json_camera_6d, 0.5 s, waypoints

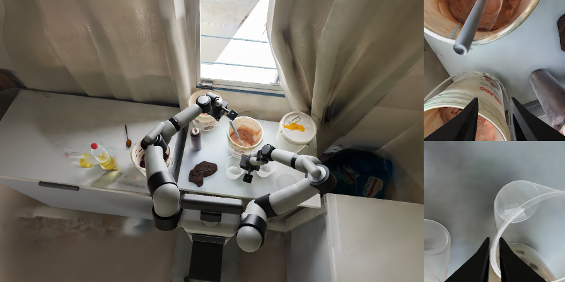R 182 147 1329, -17 43 89, -95 -30 -4, 10. L 38 -125 1299, 13 45 88, -56 77 -31, 31. Camera 1346, 2 -46 -89
{"right": {"position": [0.182, 0.147, 1.329], "rotation": [-0.249, 0.853, -0.459, -0.953, -0.299, -0.038], "gripper": 0.010}, "left": {"position": [0.038, -0.125, 1.299], "rotation": [0.817, 0.457, -0.352, -0.562, 0.767, -0.310], "gripper": 0.031}}

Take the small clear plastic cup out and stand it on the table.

{"right": {"position": [0.182, 0.147, 1.329], "rotation": [-0.250, 0.851, -0.461, -0.953, -0.301, -0.040], "gripper": 0.006}, "left": {"position": [0.092, -0.129, 1.289], "rotation": [0.655, 0.663, -0.363, -0.755, 0.603, -0.259], "gripper": 0.032}}
